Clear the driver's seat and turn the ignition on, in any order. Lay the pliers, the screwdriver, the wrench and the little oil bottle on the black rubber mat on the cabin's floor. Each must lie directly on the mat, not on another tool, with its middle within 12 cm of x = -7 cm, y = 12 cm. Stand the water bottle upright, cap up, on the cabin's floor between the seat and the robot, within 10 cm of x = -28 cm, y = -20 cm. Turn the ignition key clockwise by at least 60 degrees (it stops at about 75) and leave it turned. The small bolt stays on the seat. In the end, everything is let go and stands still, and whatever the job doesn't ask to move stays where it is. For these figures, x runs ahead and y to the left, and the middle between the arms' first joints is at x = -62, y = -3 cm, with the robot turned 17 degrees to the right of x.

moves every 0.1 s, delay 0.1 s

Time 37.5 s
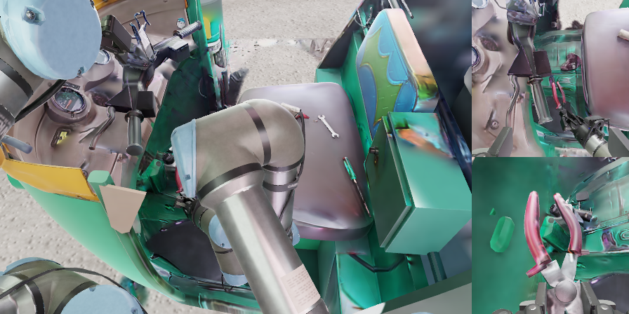C547 R450718402454555570582556511035 L437576383504587550600501490087

R484530462502489502490
R494514482501495500490
R499505494
R500502498
R500502499
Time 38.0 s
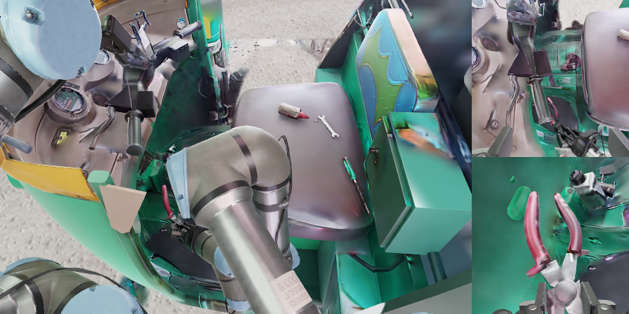C547 R444728390444551565579558523035 L437576383504587550600501490087

R500502499
R500502499
R500501499
R500501499
hold
R501511503500501498490
R504539512499503492490
R509576522498506484490
R515607527497508476490
R522622524498508470490
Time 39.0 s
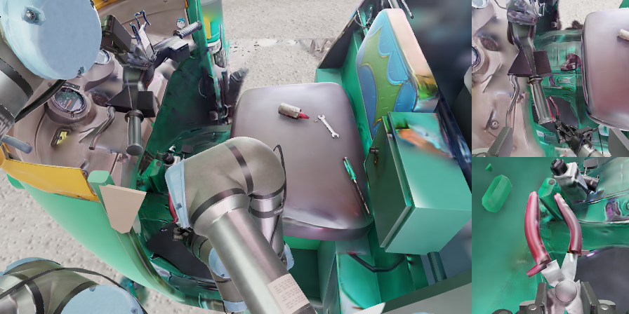C547 R446746395454559566586547518035 L437576383504587550600501490087

R528622516498507467490
R530608508498505469490
R527585502498503474490
R519554500499501483490
R509524499500500492490
